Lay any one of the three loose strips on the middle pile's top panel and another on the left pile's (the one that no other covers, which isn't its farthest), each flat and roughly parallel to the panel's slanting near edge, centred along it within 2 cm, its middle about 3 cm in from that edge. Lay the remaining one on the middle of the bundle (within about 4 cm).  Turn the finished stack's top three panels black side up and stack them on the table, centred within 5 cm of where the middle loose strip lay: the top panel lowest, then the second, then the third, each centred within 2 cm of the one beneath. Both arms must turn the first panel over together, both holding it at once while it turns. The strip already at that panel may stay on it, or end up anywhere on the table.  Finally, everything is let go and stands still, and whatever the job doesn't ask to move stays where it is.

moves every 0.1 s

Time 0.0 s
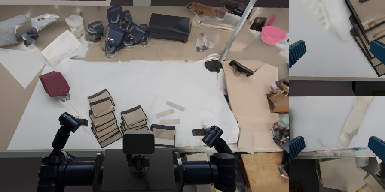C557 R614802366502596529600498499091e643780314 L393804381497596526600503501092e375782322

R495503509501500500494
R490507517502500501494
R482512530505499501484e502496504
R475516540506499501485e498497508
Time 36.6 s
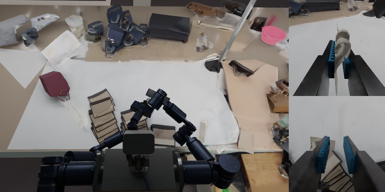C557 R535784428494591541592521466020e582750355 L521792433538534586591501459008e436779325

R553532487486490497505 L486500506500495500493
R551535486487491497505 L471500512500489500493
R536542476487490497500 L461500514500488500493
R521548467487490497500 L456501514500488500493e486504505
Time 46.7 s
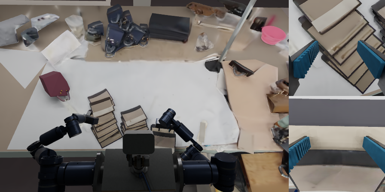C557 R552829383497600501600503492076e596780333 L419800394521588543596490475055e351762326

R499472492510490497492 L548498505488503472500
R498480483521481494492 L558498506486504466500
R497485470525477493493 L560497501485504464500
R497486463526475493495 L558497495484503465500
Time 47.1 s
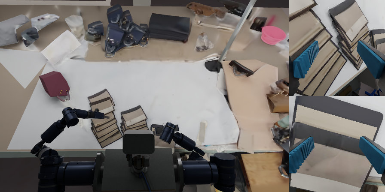C557 R550819374499595531598494520065e601785326 L443800395564573524577441476055e356767324

R498486461526475492495 L558499488484503464500
R496485461526475493500 L556500483484504464500
R497487463527474492494 L554501476484504465496
R498491464527475491495 L553500472484504465500e547538480
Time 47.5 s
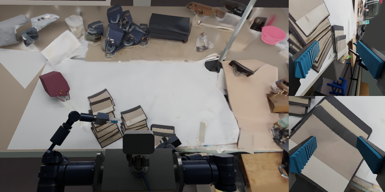C557 R549813358490575565582469548057e614789315 L467800388594533507534407490053e368779319

R498498465525480484495 L539500477487503473500e542529484
R501504469525486477500 L529499484490502481500
R499511468524487474495 L515500491496501491500
R500512469525488475500e488509475 L503499498
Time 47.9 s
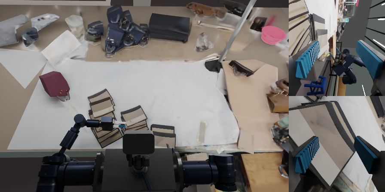C557 R550816344494549587553428544050e614792309 L477801382599511502511401500053e380787315

R499512470524488475495e492508472
R499512472524488474500
R499519477523492476500
R499525482522496478500
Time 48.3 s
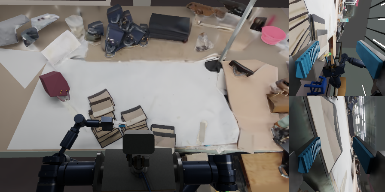C557 R550824334493517598515403518046e608795298 L477800382599511502511401500053e380787315

R499527491518501482500e477504464
R500528498514505486500e472501460
R500517500508503492500
R499503499
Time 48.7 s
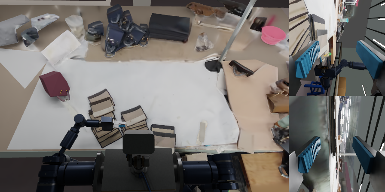C557 R550833332498500600499400500046e600795287 L477800382599511502511401500052e380787315

hold
hold
R499500512
R499500524
R500500527
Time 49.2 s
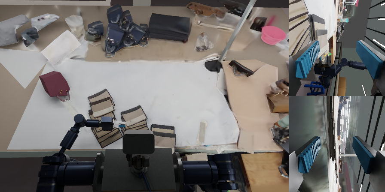C557 R550832339497500600500400500046e600795290 L477800382599511502511401500052e380787315

R500500525
R500500514500500500460
R500500503500500500460
R500500500500500500472
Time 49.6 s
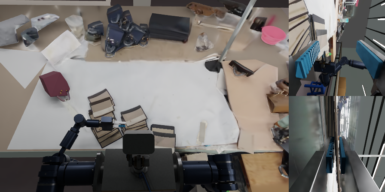C557 R550832344498499600500400499006e601795294 L477800382599511502511401500052e380787315

R500500500500500500492
hold
hold
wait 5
R500485502 L510502495500499500500
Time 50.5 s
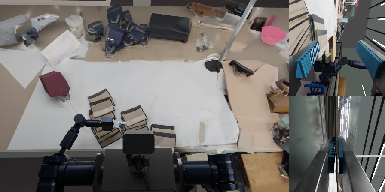C557 R549831344498500600500400500004e602795295 L478800382599511503511401499052e380788314

R499470503 L519502490500497500500
R494463512500496501496 L528504486499495500500
R491460520500491501496 L534505482499494500500
R487463528500485500496e533488540 L535505481500494500500
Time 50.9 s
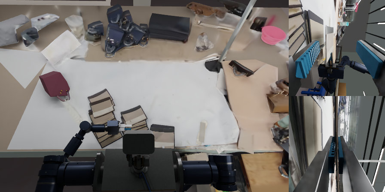C557 R546816350488501599499400501004e609793307 L490802376599511510511401500052e385792306

R484466535500481500496e537481548 L536504482501494500500
R488475528501486501496 L534504483500494500500
R493482521501491501496 L533504483500495500500e526510473
R496492511500495499496 L523503488500496500500e522507480
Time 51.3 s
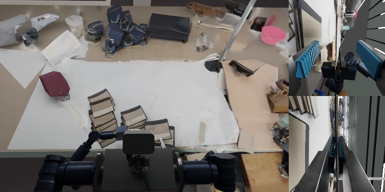C557 R541806360469500595500400500004e619786321 L505803369598511518511401501052e394796296

R500498504 L514502493
R500500500e495499506 L507501497
Re494499506
hold
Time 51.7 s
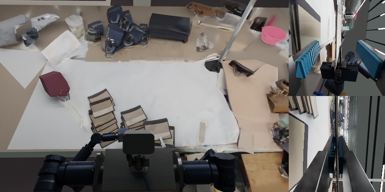C557 R541806360469500595499400500004e619785323 L507803368598511519511401501052e396797293

hold
hold
hold
L508501502
L517502503
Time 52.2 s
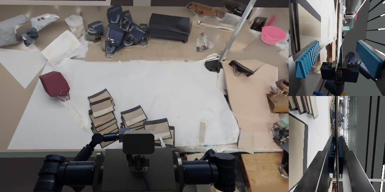C557 R541806360469500595499400500004e619785323 L510804368598511519511401502052e398797294

L522502504
L524502505
L519501504
L513500502
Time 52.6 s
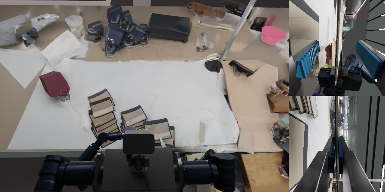C557 R541806360469500595499400500004e619785323 L518805370598511519511401502052e404797297

L507500501500500500460
L502500500500500500460
L500500500500500500466
L500500500500500500484
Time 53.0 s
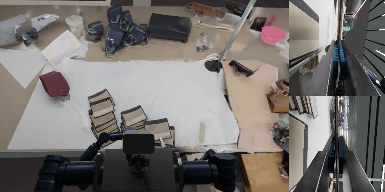C557 R541806360469500595500400500004e619785323 L519805370598511519511401502002e405797297

hold
hold
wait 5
R500500500500500500520
R500500500500500500520
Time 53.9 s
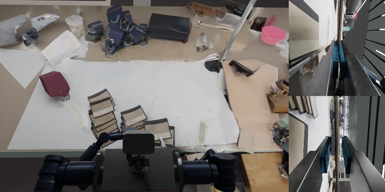C557 R541806360469500595499400500019e619785323 L519805370598511519511401502002e405797297

R500500500500500501508
hold
hold
hold
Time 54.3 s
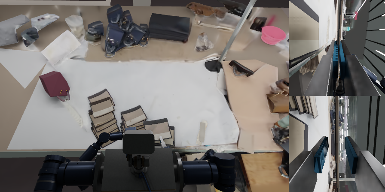C557 R541806360469500595500400500024e621784324 L519805370598511519511401502002e405797298

R498500501499492500516 L493500502500503500499
R496499502499483499516 L486500504500507500499
R497499505499476498500 L481499507500510500499
R494499507498472498500 L478500507500512500499
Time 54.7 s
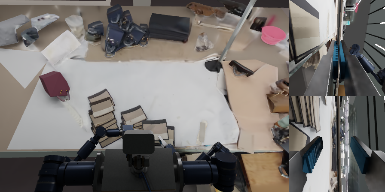C557 R538806361443503582498400503040e632773334 L513805371599511507511401501002e401794307

R493498511498469497500 L476499509500514500499
R492495513499468497500 L476499508500514500499
R491496514500469497500 L477498509500513500499
R490496516500470497500 L479498509500513500499
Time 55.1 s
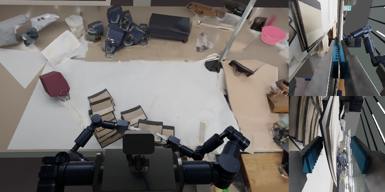C557 R534805365412508546494400506040e643749349 L503806374598511487511401499002e397787323

R491496516501475497486e521470499 L483499507500511500499
R491499512501479497486 L485499506500509500499
R496501508501489498469 L492499503500505500499
R500501501502497499472 L498499501
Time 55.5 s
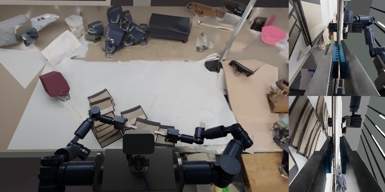C557 R531805369404511524490401503005e647741349 L498805377597511476510401497002e398780333

R500500500501500500491e503502497
hold
hold
hold
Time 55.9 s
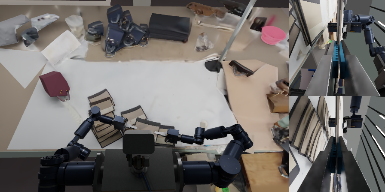C557 R531805369404511524490401503002e648742348 L498805377597511476510401496002e398780333

hold
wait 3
R500500500490500502498 L500500500490500501499
R500500499481500505498 L500499500481500503499
R500499500477500506498 L501498500477500504499
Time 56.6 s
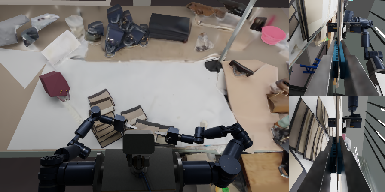C557 R531805369403511522494403523002e647741349 L498805376596509475513402517002e399779335

R500499500474500507498e501502498 L500499500474499504499
R500500500472500508498 L500499500471499505499
R500500499470500508498 L500499501468498505499
R499499500468500509498 L500499501466498506499
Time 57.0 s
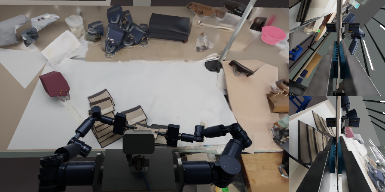C557 R531805369402509518505424564003e646741350 L498805376596503474519422560002e399777337

R500500500466500509498 L500499500465498507499
R500500500465499509497e496505500 L501499500465498508499
R500500500464500510497 L500499501464498509498
R500500499463500510497 L500500501463499509498e500502498
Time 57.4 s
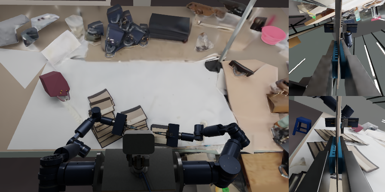C557 R532805369401504515513472595003e644743350 L498805376597501475524470592003e398777337

R499500499462500511497 L500500501462499510498e501501499
R500500500462500510497e498511496 L501500500462500510498
R499499500462500510497e501512494 L500500500462500510498
R500501499463500510498 L500500501463500510498
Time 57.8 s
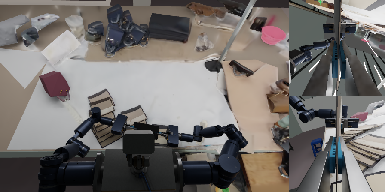C557 R531805369401498514513533594002e642747350 L498805376597500476523532592003e397777338

R500500500464500510498 L500500501463500510498
R500500500465500510498 L500500500464500510498
R500500501465500509498e503511492 L499500500466500510498
R500500500467500509498e506511490 L500500501468500509498
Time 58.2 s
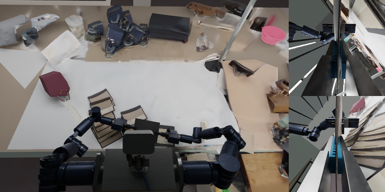C557 R531805369402493517506575566002e640750349 L498805377597501476516574565004e396775339

R501502499469501508498 L500500501469500508497e500500500
R500500500471500508498 L500500500470500508497e500501499
R500500501473500507498 L500500500473500507497
R499500501476500506498e505505493 L500500500477499506497
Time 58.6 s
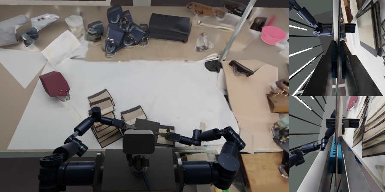C557 R531804369403490522495598521002e640752348 L498805377597500476505598520004e396775340

R500501501479500506498e507507491 L500500500479500506497
R501501500489501503498 L500501500489500503497
hold
Le498497503
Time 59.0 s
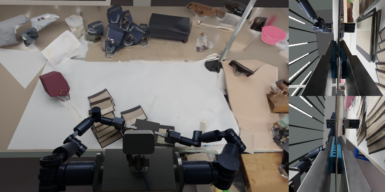C557 R531804369403490524491599507002e642754346 L498805376597500476501600506004e395774340

Le498497503
hold
hold
hold
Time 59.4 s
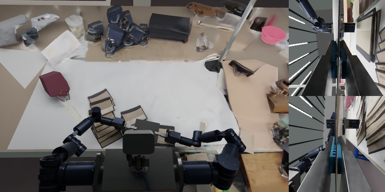C557 R531804369403490524491599507002e642754346 L498805376597500476501600506004e394774341

hold
hold
L500500500500500500540
L500500500499500500540
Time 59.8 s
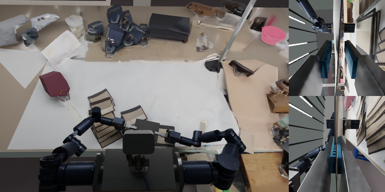C557 R531804369403490524491599508002e642754346 L498805376597500476501600506029e394774341

L500499500500500500537
L500500500500500500515
hold
hold
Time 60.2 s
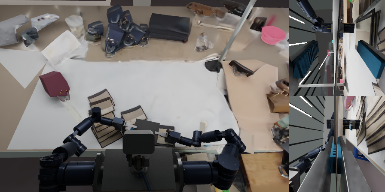C557 R531804369403490524491599508002e642754346 L498806376597500476501600505056e394773341

hold
hold
L487500504504500499500
L473500507507500498500
L464499510508500498500
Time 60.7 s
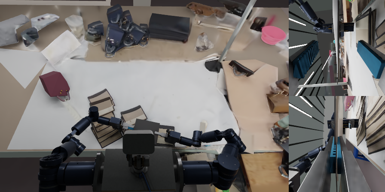C557 R531804369403490524491599508002e643754345 L491805378597500476503599512056e392772342

L459498511509500498500
R503499508498505499498e514503487 L452495513517500496500
R507498516496510497498e522503481 L449492514525500493500
R515497529492519495498 L451490514525500493500
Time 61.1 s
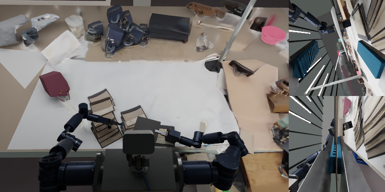C557 R532804372405493531494600505002e647754342 L473803382597500476509593537056e386768344

R521496539489527493498 L454492513522500495500
R524495542487530493498 L467493509516500496500
R525496544486531493498 L480493506510500497500
R525496545486532493498 L491497503504500499500
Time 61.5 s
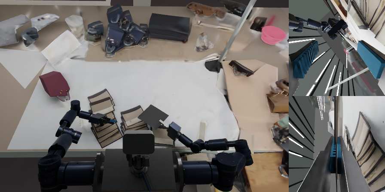C557 R543800394432513572506599488002e655757332 L457800386597501477513579560056e385759350

R524498542486532494498 L498500501
R523497542485532494498
R523496542486532494498
R519498536487531494498e446514530
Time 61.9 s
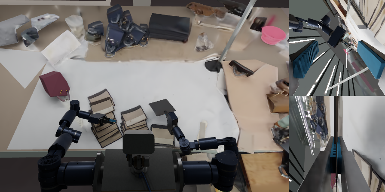C557 R553799412476535591505594466002e642763338 L457800387597501477513579560056e385759350

R515498530487530493498e436511529
R509508523486517496498
R505515519485505499498
R504518512488501500498
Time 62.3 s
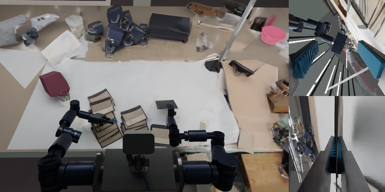C557 R557803422498553585501585447002e627764346 L457800387597501477513579560056e385759350

R501518505490500500498
R500516502495500500498
R500514500e498510493
R500514499500500500540e498512491
